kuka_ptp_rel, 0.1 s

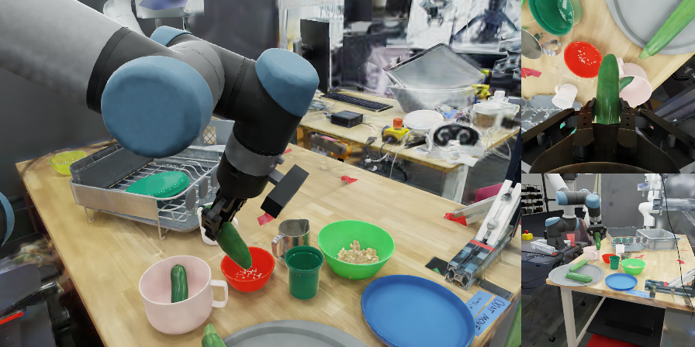R joints -221 -81 112 -96 -74 22, 433 -103 196, -12 48 -87, -92 -38 -8, 34. Camera 180 -547 521, 55 72 -42, 77 -63 -5

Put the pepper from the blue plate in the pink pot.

PTP_REL {A1 0.05, A2 -0.53, A3 0.36, A4 0.80, A5 -0.08, A6 0.96}
GRIP(33.5)
